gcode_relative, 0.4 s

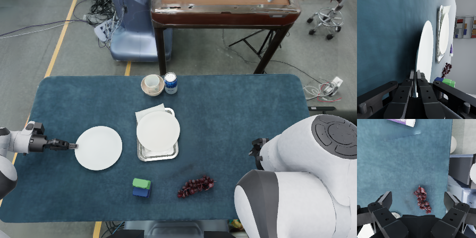R 329 -250 308, -1 -2 -100, -100 -1 1, 85. L 457 454 44, 3 -89 -45, 2 -45 89, 3. Camera 247 -27 884, 39 1 -92, 2 -100 0

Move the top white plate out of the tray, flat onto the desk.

T2 G91 G1 X-1.6 Y4.3 Z-9.3 A0.0 B0.0 C0.0 S0.0
